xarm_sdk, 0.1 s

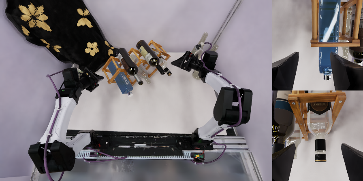R 453 -218 203, 70 66 -27, 32 -63 -70, 85. L 320 260 215, 79 -23 -57, 33 -63 70, 54. Camera -111 13 854, 49 3 -87, 1 -100 -3
right.set_servo_cartesian([453.4, -218.5, 202.9, -111.2, -41.0, -32.7])
right.set_gripper_position(850)
left.set_servo_cartesian([319.6, 259.8, 215.0, 129.3, -24.9, 55.0])
left.set_gripper_position(543)

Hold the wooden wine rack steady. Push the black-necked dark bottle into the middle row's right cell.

finish()
